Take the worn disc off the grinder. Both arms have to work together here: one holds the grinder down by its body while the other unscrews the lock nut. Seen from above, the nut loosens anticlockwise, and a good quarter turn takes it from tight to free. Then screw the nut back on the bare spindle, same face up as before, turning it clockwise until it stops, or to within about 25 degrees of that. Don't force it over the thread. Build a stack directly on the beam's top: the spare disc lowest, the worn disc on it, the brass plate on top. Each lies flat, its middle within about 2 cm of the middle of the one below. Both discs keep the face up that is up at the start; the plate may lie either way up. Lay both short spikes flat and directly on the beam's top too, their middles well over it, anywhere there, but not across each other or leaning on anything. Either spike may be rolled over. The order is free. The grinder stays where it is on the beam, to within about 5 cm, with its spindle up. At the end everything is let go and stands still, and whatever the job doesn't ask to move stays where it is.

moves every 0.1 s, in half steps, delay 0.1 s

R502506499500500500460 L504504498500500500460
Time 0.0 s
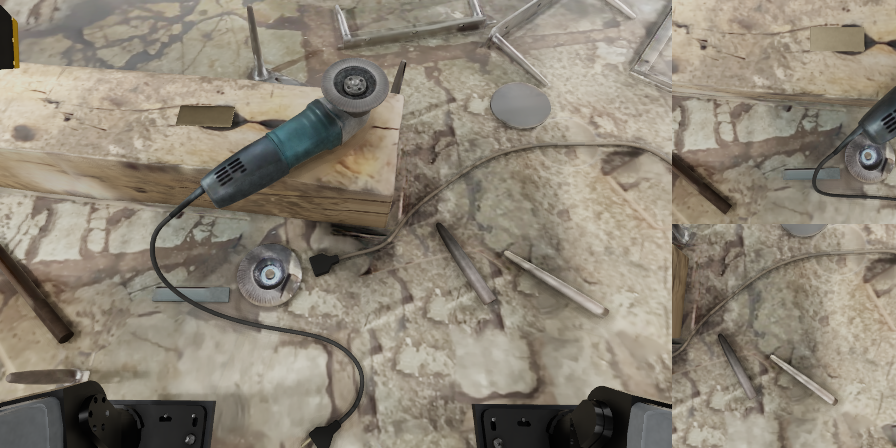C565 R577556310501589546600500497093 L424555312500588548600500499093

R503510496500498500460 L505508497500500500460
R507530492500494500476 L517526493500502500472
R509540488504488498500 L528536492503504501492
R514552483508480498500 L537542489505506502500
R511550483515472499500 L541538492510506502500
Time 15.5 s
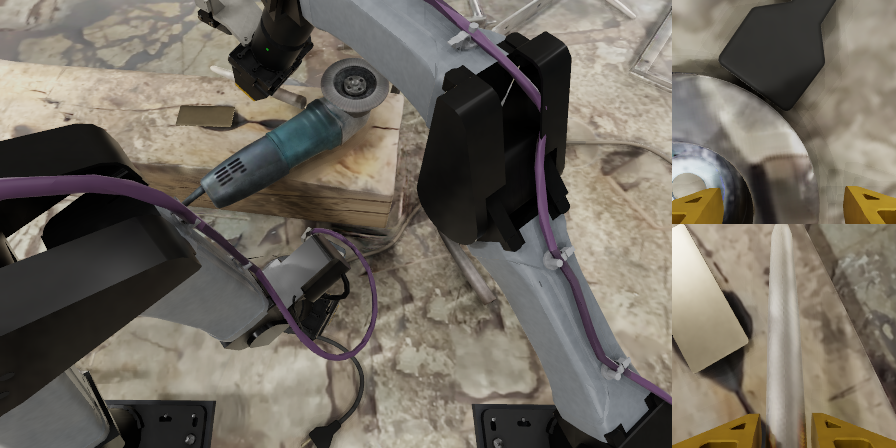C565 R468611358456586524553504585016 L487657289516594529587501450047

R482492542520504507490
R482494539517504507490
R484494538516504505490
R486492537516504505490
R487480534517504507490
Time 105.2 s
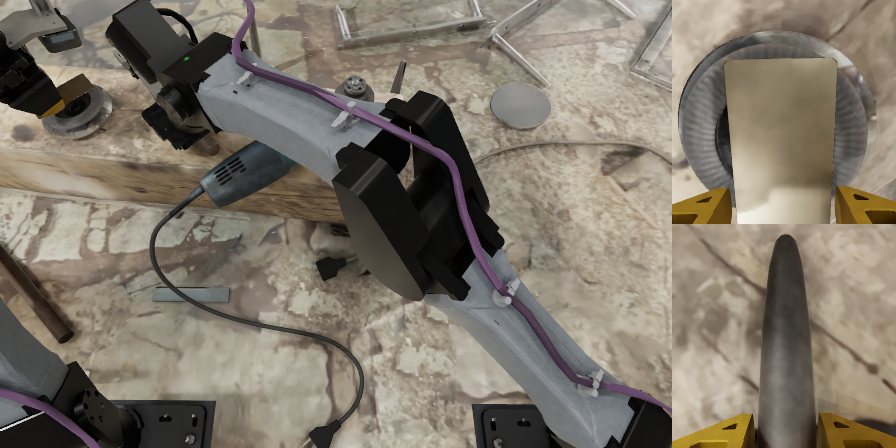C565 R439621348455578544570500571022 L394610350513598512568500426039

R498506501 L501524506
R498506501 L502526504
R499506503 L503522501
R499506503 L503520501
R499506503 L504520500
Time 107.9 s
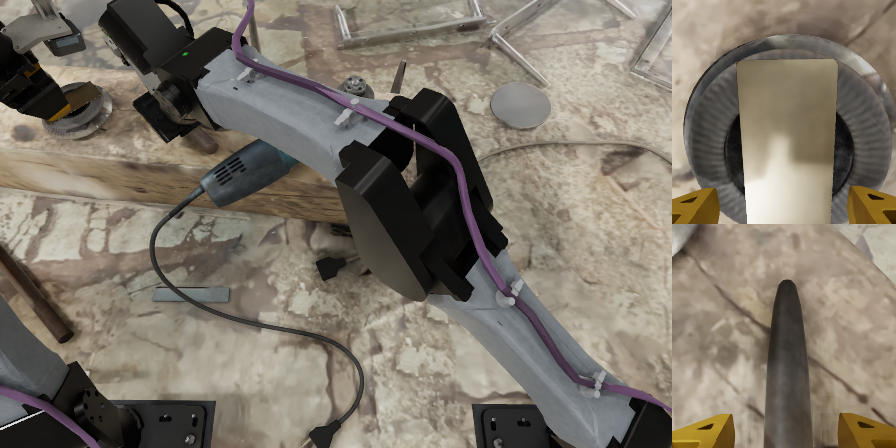C565 R437616350451573548570501571038 L394613352512598513568502426050

R518500483490498490500 L504456491
R524510481489498488500 L505444488499500498500
R524500481489500488500 L505434488500500500500
R522476481493500490500 L511424474503502501500
R520454482494498492500 L517408464506502503500
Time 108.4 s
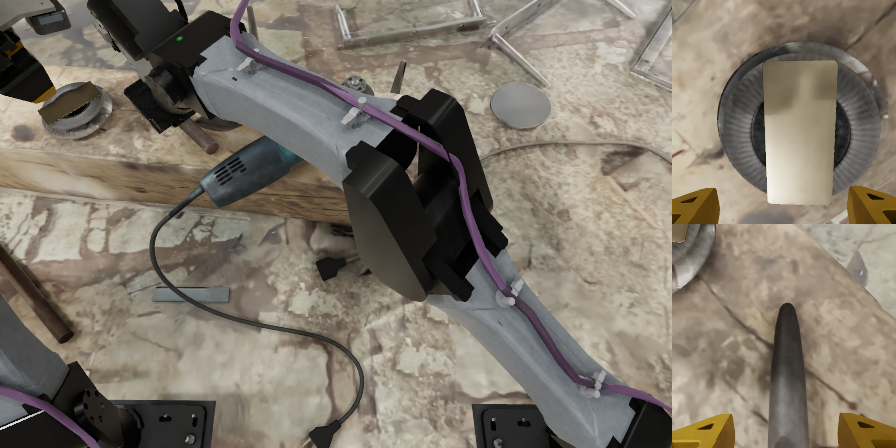C565 R436611350450572548570501571038 L393604353511598516568505427050

R524448478494498492500 L521408450508502502500
R531448472494498492500 L523398442514502504500
R544464463488498486500 L521406446514502506500
R550460457488498486500 L516424462514502506500
R550454457489498488500 L508442477514502506500
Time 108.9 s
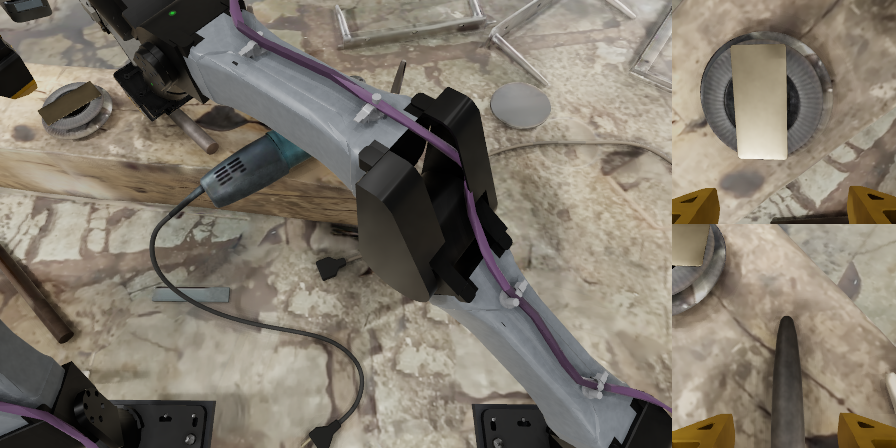C565 R437604349450572549570501571038 L397594345510598518568507427050

R544460460489498488500 L504458486512502505500
R540468465490500490500 L502462492511502503500
R538482466489498488500 L498458496514502504500
R538486466489498488500 L499456498514502504500
R538482466490498490500 L500456496514502504500
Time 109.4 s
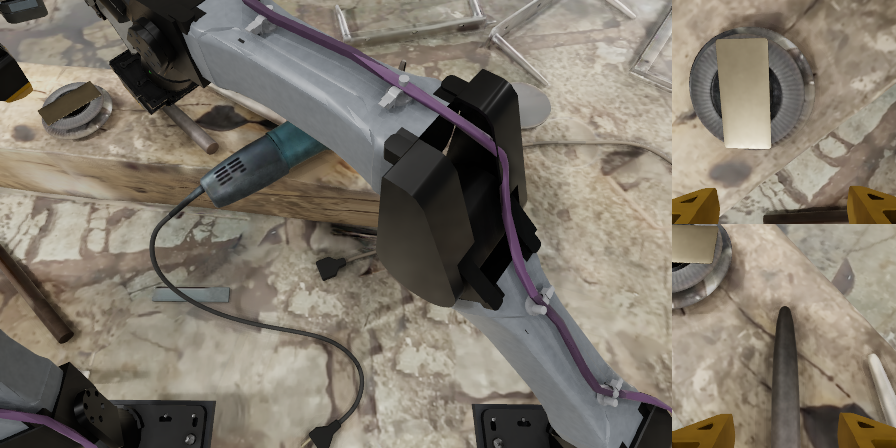C565 R441598347451573548570501571038 L398592343510598518568507427050

R538478466490498490500 L500456496514502504500
R536480469491500491500 L500458496514502504500
R532480471491500491500 L499458498514502504500
R534486470491498491500 L497458499514502504500
R532490471491498491500 L497460499512502505500
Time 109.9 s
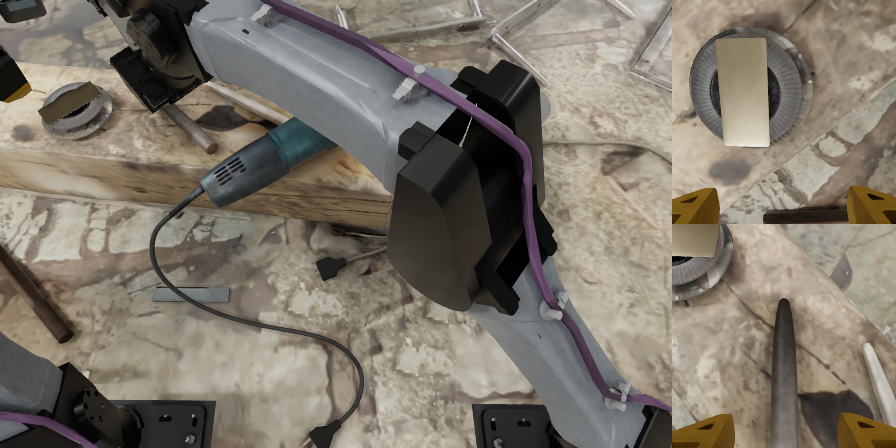C565 R442596345452574547570501571038 L398592342510598519568507427050

R531490472491498491500 L497460499511502503500
R526486477494498492500 L497464499511502503500
R524486478494498492500 L498474501508502502500
R524486478494498492500 L498486501
R524486478494498492500 L499496503
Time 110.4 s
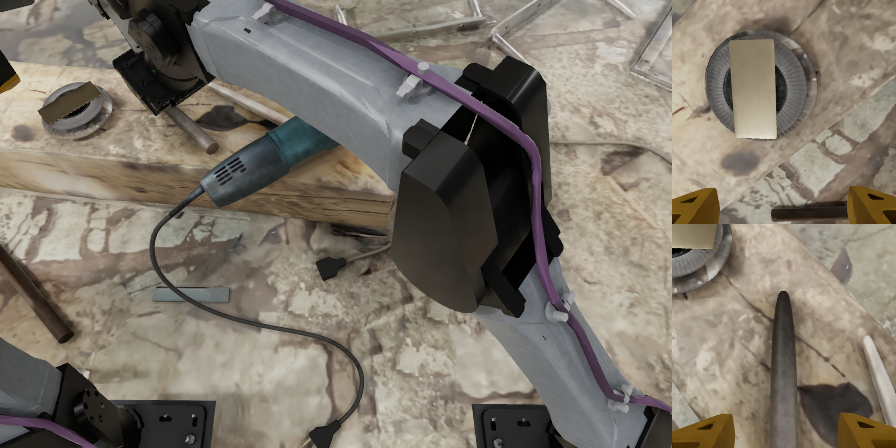C565 R443596344453575547570500571038 L398587342508597523567512427050

R523488479494500494500 L500500504
R517494484494500494500 L500500504
R510506490495500496500 L500500504
R504514495 L500500504
R499512498
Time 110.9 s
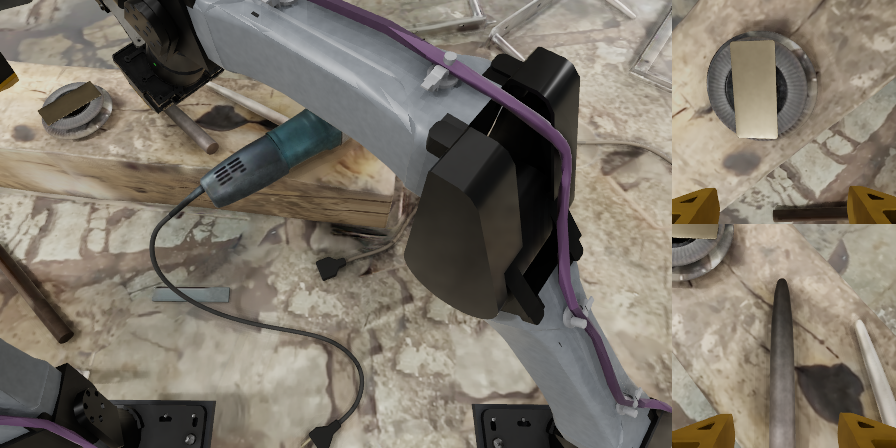C565 R446593342454577545570500571038 L398587342508597523567512427050

R497510499
R497508499
R498508501
R497508499
R498508501 L500504500
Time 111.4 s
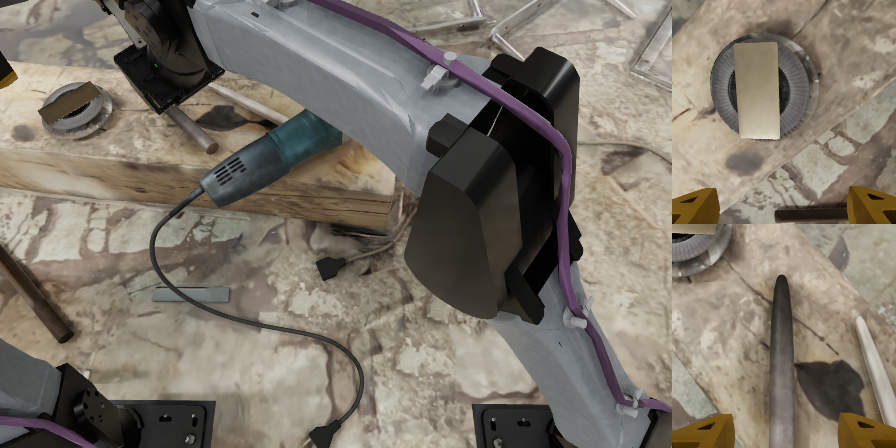C565 R447593342455577545570500571038 L398586342508597524567513427050

R498506501 L500504500
R496502502 L500504500
R496502502 L500504500
R496500502 L500504500
R496500502 L500504500
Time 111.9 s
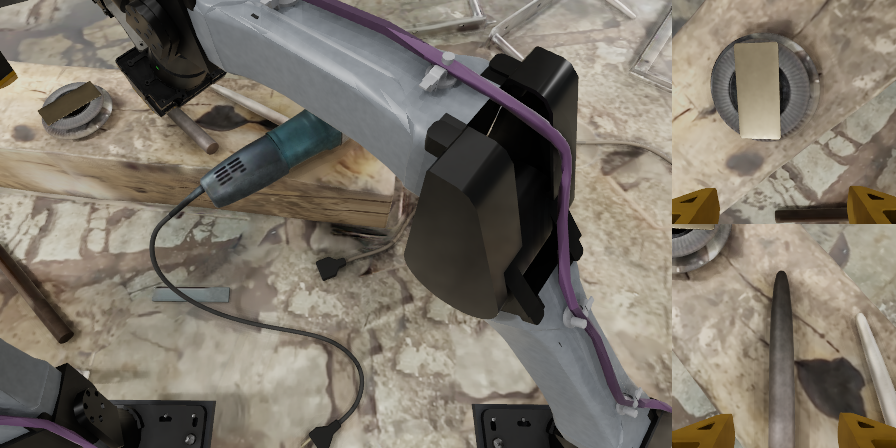C565 R447594342455578544570500571038 L398586342508597524567513427050

R496500502 L500504500
R496500502
R496500502
hold
R496500502
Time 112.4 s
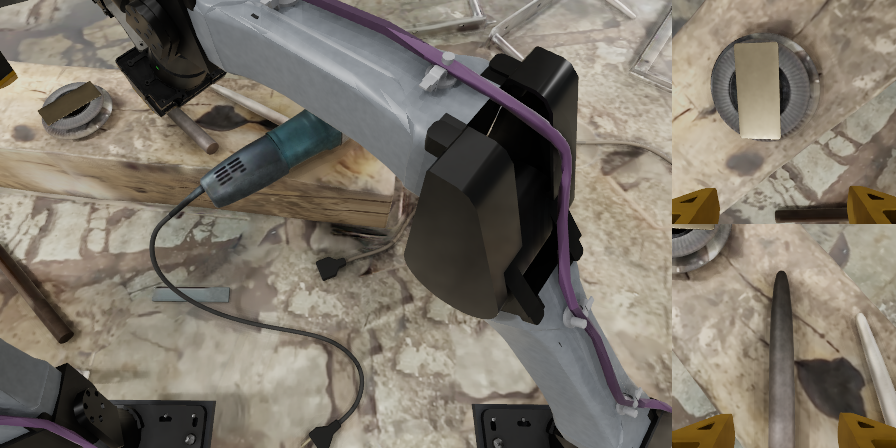C565 R447594342455578544570500571038 L398586342508597524567513427050

hold
hold
hold
hold
hold
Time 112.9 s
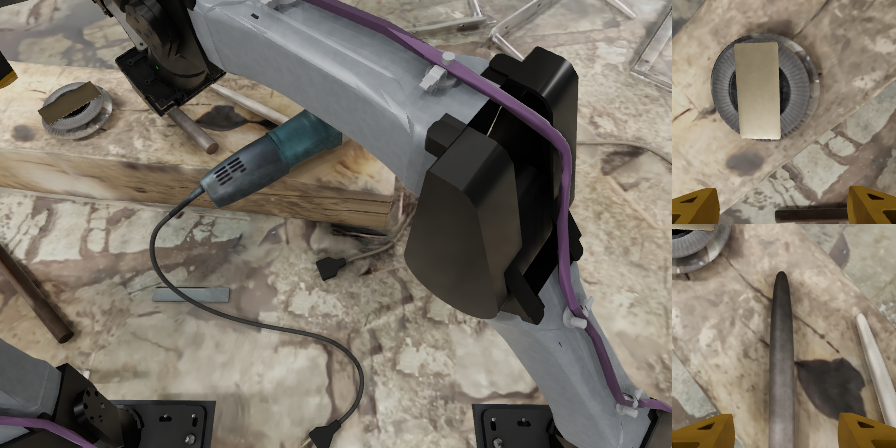C565 R447594342455577545570500571038 L398586342508597524567513427050

done
